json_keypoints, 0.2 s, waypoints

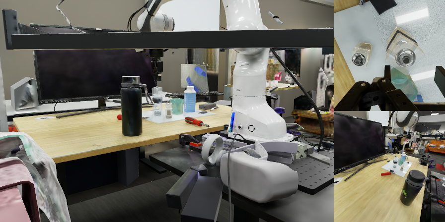R 600 -24 201, -1 -2 -100, 95 -31 0, 58. Camera -585 776 286, 80 -58 -18, -59 -81 0
{"arm": {"points": [601.2, -21.0, 320.5, 563.5, -11.3, 200.5, 637.4, -35.8, 200.6]}}

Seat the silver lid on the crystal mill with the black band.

{"arm": {"points": [581.7, -19.3, 366.2, 531.1, -2.8, 246.1, 632.7, -35.9, 246.3]}}
